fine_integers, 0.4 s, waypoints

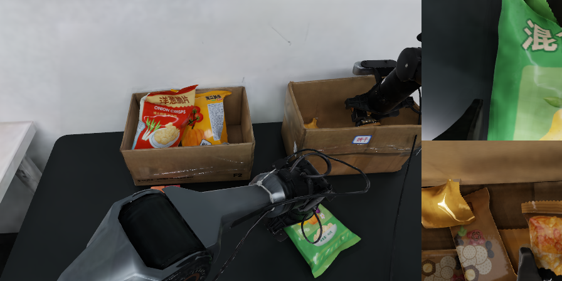R 559 -325 129, 37 1 -93, -1 -100 -1, 42. L 338 -127 62, 28 -21 -94, 49 -81 33, 100. Camera 21 44 656, 67 2 -74, -1 -100 -4
55913,-32456,12874,-30791,175,-5853,4151,33757,-12725,6171,27252,8031,3128,10040

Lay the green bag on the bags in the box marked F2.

56810,-32302,8393,-30811,181,-5734,3984,35041,-13191,4520,27023,8074,3218,10040
